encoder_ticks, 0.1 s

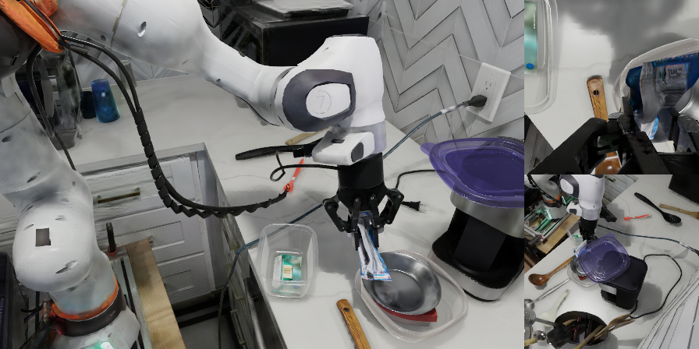R joints -4 -9 -14 -129 -24 126 109, 476 -222 118, 0 -32 -95, 92 -37 13, 30. Camera 118 -554 592, 35 74 -58, 90 -44 -2
2007,1946,1886,575,1773,3477,3283,30

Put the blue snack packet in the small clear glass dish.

2012,1845,1923,484,1742,3440,3363,0
